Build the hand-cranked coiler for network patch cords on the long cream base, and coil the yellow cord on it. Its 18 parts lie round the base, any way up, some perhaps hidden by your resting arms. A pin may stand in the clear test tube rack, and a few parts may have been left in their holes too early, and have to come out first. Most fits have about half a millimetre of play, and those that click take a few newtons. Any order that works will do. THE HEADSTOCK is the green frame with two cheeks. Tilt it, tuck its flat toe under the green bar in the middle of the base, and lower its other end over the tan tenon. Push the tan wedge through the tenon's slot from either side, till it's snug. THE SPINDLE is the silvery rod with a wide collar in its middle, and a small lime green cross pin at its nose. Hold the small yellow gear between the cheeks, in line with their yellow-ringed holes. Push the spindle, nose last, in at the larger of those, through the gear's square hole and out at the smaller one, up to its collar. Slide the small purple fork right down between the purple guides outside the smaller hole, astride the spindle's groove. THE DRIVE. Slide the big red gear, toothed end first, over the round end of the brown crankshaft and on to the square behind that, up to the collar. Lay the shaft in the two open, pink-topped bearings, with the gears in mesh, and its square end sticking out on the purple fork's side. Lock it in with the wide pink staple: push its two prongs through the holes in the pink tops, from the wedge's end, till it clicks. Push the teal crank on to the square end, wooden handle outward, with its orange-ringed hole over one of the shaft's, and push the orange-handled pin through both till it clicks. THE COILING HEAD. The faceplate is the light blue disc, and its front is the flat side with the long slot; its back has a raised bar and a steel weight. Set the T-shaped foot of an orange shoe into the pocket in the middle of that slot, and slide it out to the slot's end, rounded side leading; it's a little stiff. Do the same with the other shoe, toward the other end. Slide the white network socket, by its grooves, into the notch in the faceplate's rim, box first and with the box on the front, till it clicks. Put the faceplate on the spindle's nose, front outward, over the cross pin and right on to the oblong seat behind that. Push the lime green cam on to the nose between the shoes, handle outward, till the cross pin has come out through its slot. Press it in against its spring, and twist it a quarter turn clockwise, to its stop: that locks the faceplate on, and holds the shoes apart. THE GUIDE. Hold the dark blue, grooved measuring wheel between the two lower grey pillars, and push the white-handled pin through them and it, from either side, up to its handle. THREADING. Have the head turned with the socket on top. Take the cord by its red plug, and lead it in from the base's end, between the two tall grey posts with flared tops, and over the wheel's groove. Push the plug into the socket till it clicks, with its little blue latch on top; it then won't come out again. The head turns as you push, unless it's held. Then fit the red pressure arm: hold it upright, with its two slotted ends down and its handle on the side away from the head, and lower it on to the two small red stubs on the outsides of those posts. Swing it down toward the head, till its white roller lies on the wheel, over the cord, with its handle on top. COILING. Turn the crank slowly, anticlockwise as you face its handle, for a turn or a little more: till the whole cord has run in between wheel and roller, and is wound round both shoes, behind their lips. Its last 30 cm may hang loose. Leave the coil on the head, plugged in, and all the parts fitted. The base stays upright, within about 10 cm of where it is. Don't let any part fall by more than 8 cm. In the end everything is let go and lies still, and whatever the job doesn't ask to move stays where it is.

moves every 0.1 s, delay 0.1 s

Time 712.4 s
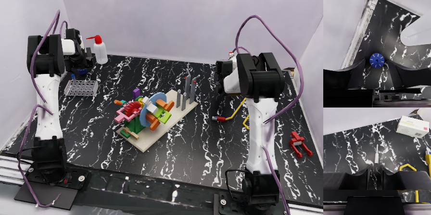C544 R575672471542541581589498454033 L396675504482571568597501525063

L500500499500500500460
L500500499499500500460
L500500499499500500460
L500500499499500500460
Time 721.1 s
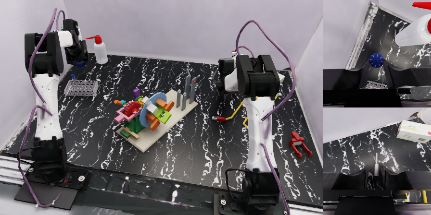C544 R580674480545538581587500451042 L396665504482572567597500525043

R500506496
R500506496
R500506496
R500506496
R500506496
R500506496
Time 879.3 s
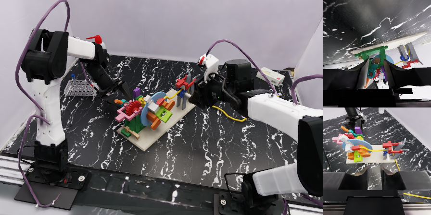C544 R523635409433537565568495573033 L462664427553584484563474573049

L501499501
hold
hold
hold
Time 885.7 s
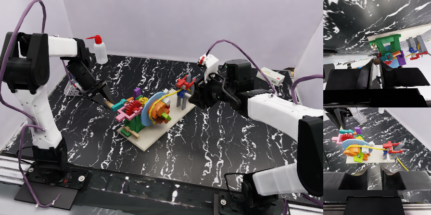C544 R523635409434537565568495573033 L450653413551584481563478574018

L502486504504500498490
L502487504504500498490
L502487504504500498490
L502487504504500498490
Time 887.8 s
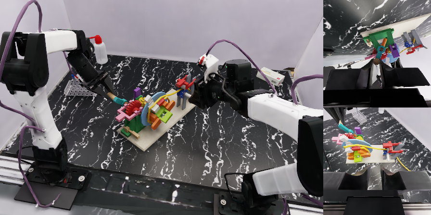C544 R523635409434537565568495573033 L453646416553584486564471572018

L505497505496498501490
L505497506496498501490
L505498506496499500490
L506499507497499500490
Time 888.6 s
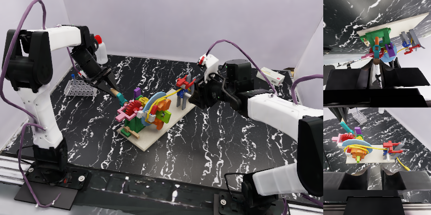C544 R523635409434537565568495573033 L456644419553584485564473572018

L508501510
L508502511
L509502512
L509503513
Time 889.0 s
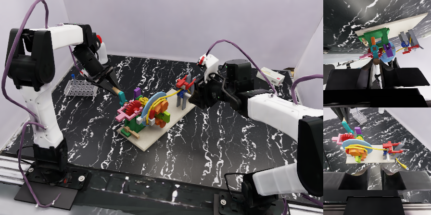C544 R523635409434537565568495573033 L457643420552584483564474572018

L510504514
L510505514501497500490
L510506515
L510507515
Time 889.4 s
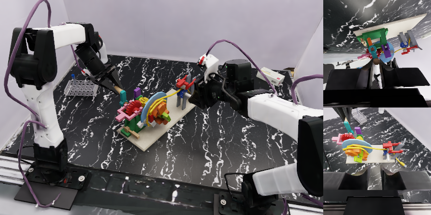C544 R523635409434537565568495573033 L458643422552584483564475573018

L510508516
L510510516
L511511516
L511512516
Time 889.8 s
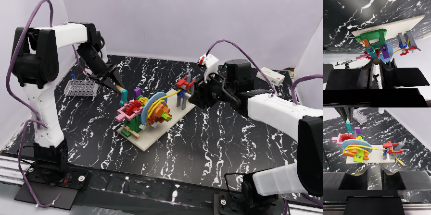C544 R523635409434537565568495573033 L460644423552584483564475573017

L511513516
L510514516
L510515515
L509517515
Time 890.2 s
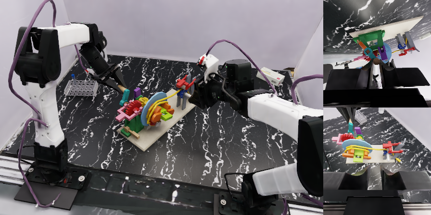C544 R523635409434537565568495573033 L461645425552583483563475573018

L509518515
L509519515502499500490
L509520514
L508520513
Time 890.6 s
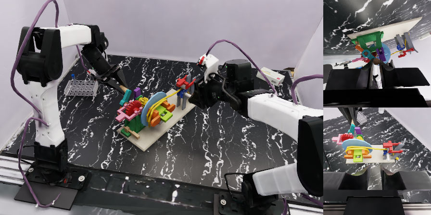C544 R523635409434537565568495573033 L463646427553583484563474573018

L507521512
L506523511
L506524511
L505526510
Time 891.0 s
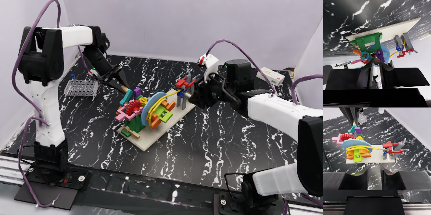C544 R523635409434537565568495573033 L464648428554583484563473573018

L505527510
L504529509
L504531508
L503532506
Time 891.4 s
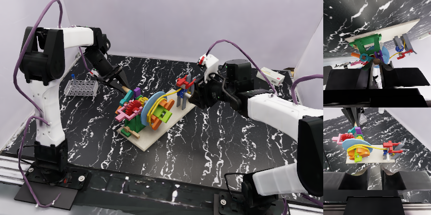C544 R523635409434537565568495573033 L464650429555582485563472573018

L502532505
L500531503499499503490
L498532502498499504490
L497530501498499504490
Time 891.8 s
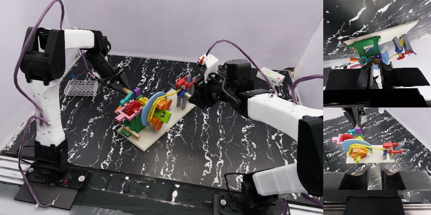C544 R523635409434537565568495573033 L465652429556582486562470573018

L497529501498499505490
L497527500498499505490
L497526500497499505490
L496526500497499505490
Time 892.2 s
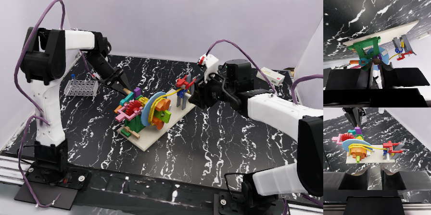C544 R523635409434537565568495573033 L465652430556581486562470572018

L496526500497499505490
L496523500497499505490
L496517499498499505490
L496509499499499504490
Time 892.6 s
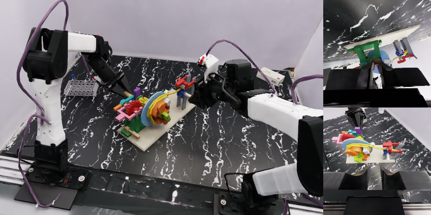C544 R523635409434537565568495573033 L465658430555582484562473574018

L497503499500500503490
L498500500
hold
hold
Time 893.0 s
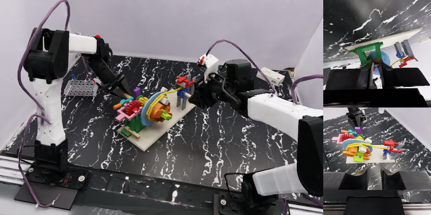C544 R523635409434537565568495573033 L465659430555582484562474574018

hold
hold
L499499501
L499498501
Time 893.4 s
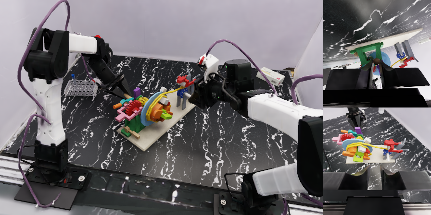C544 R523635409434537565568495573033 L465659430554583484562474574018

L499498501
L499498501
L500498501
L500498501
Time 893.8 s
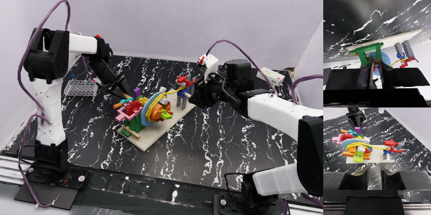C544 R523635409434537565568495573033 L464659429553583484562474574018

L501498501
L501500501
L501502500502501500490
L501504499
L500506499
L498507498
L497509497
L497510496
L497511496
L497510495
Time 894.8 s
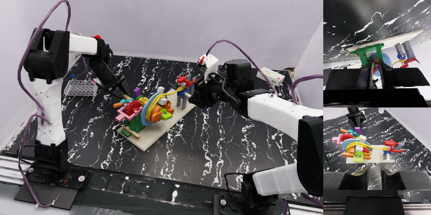C544 R523635409434537565568495573033 L464661429553584484563475574018

L497509495
L496509494
L496509494
L496508494
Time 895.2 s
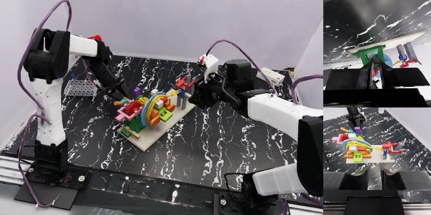C544 R523635409434537565568495573033 L463663428552584483563475573018

L496506495
L496506494501499499490
L496505494
L497503495
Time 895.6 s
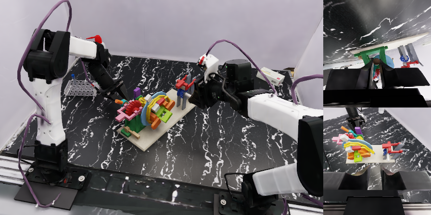C544 R523635409434537565568495573033 L462665427552584483563476574018

L498502496
L499501497
L499501497
L499501497
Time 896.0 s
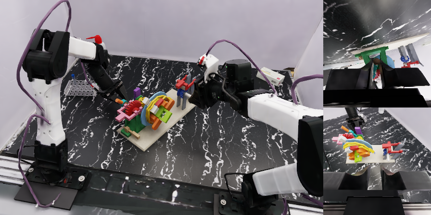C544 R523635409434537565568495573033 L462665427552584483563476574018

L499501497
L499501497
L500500498
hold
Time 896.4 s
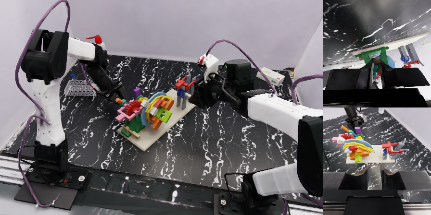C544 R523635409434537565568495573033 L462665426552584485563474573018

hold
hold
L500500499499500500532
L500500500500500500532
L500500500500500500529
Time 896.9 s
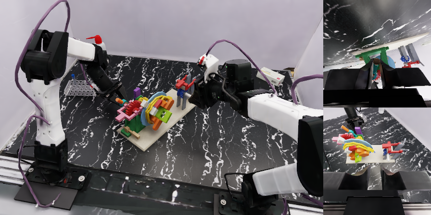C544 R523635409434537565568495573033 L462666426552584485563474573033

hold
L501498501
L501498500
L501498500
L501498500
L501498501
L501498501
L501498501
L501498501
L501498500
L501498501
L501498500
R502490499496501499467 L495487497498500500500
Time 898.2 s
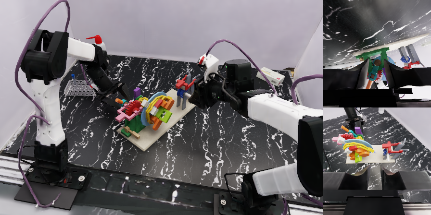C544 R523635409434537565568495573033 L461666426552584485563474573048

R504480498492502498467 L489476494495501500500
R504465500494503497479 L485471494496501500500
R505458502497505497500 L484469496
R506462501498506496500 L485471494498501500500
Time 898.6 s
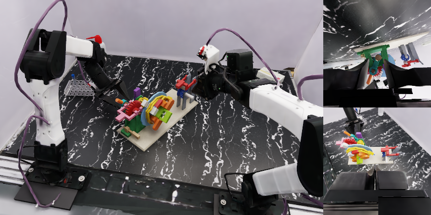C544 R523624411435537566569494572000 L458661426552584483563476574048

R506475498497506496500 L489477494
R488476503503508493500 L480471495
R471477509509511490500 L470464495
R459488509511511490500 L469463498500501500500
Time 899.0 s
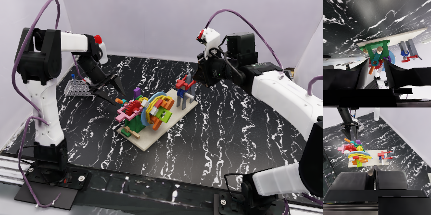C544 R521615411438538569571489569000 L455655425552584481563477574048

R463499513512513491500 L473467499502501500500
R472507516512515492500 L481476497502502501500
R487504516510514495500 L488486495
R486507507509513496500 L492491497
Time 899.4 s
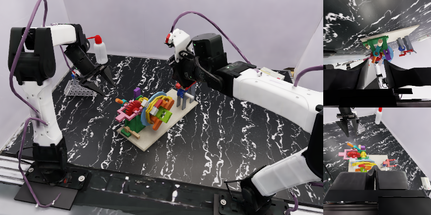C544 R503616411444537574571474566000 L447646427553583484562474574048

R484510500510512497500 L495494499501500501500
R476516492510511496500 L497496501
R481517493507509497500 L497497502
R487515491507510498500 L497497502
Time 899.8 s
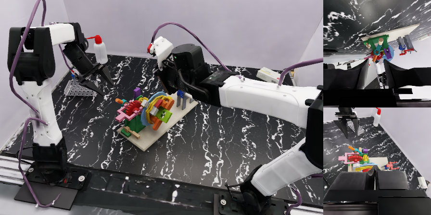C544 R495619408448533579572467561000 L447646426553583484563474574048

R491511487509511500500 L497497502
R486513479510511500500 L497497502
R487513481507508500500 L497497502
R490516485507509501500 L497497501
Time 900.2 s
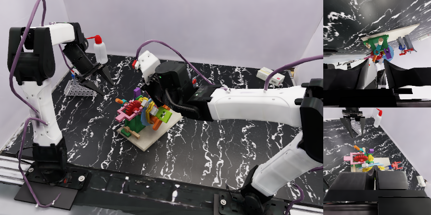C544 R488623401451529582572461557000 L446645427553583484563474574048

R492517486507509502500 L497498500
R488522481507508503500 L498499499
R487521481505505502500 L498499499
R490524487504505503500
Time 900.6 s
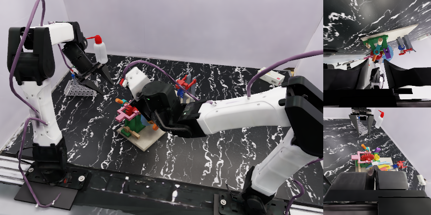C544 R482629394453525585573457553000 L446645427553583485562474574048

R492527492504505504500
R489534491504504504500
R491531491503503503500
R497532495502503503500
